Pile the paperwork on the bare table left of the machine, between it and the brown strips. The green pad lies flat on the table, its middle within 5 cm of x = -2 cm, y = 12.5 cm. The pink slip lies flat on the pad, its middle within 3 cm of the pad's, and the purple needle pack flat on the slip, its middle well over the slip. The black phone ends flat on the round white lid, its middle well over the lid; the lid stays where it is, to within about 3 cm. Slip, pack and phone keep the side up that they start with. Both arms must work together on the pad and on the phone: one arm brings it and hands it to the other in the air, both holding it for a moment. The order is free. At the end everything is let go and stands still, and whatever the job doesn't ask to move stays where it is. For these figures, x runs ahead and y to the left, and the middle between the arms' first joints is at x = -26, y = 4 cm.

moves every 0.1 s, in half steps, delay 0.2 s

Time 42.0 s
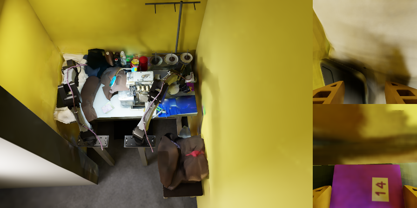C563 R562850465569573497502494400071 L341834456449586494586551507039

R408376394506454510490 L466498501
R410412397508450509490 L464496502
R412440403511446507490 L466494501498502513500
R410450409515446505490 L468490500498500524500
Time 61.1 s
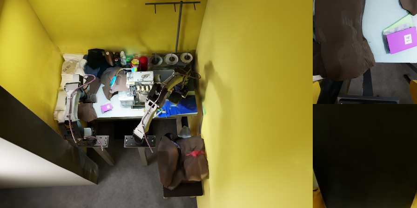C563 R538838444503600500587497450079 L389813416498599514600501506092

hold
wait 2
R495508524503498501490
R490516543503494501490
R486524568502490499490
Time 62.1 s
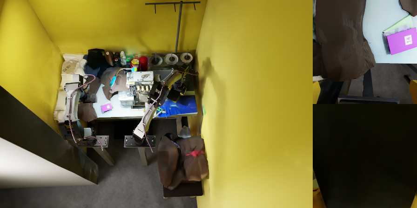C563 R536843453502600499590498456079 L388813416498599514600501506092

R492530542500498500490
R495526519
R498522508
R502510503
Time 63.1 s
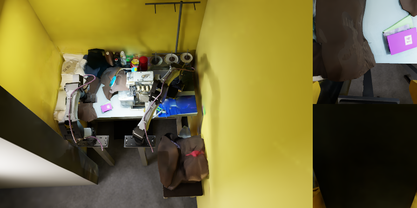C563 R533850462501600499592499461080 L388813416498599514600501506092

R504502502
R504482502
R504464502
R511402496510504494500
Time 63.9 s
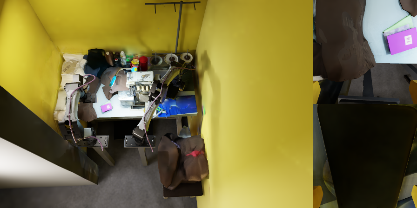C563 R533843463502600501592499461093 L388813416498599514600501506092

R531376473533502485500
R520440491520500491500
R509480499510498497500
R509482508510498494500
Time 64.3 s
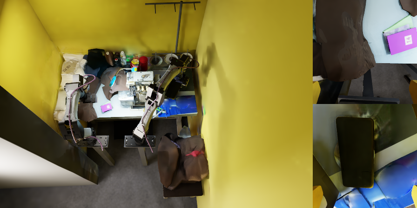C563 R537819458509598517591498458093 L388813416498599514600501506092

R510480510510498494500
R510480510510498494500
R510478510510498494500
R512478509510500494500
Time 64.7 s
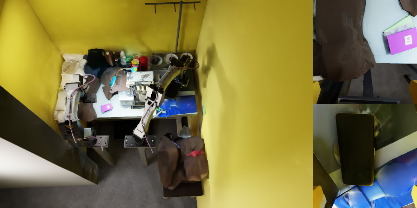C563 R537819457509598517591499459093 L388813416498599514600501506092

R510480506509500495500
R508482502507500496500
R504484500
R502488499
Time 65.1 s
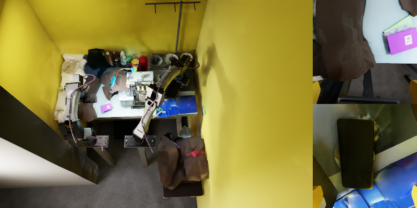C563 R538819458510598520592499460093 L388813416498599514600501506092

R499494498
hold
R499504498
R499504498
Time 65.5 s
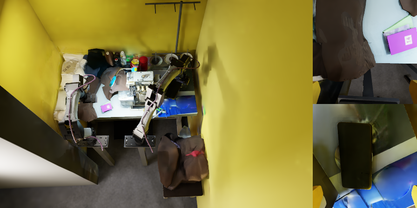C563 R539816458511597522592498460093 L388813416498599514600501506092

hold
hold
hold
hold
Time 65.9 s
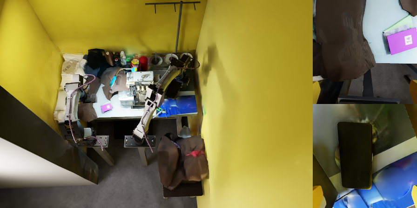C563 R539817458511597522592498460093 L388813416498599514600501506092

hold
hold
hold
hold
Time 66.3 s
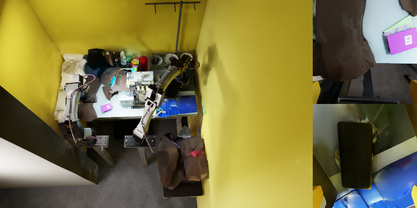C563 R539817458511597522592499460093 L388813416498599514600501506092

hold
hold
hold
hold
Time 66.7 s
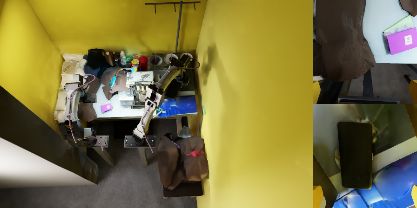C563 R539817458511597522592499460093 L388813416498599514600501506092

done
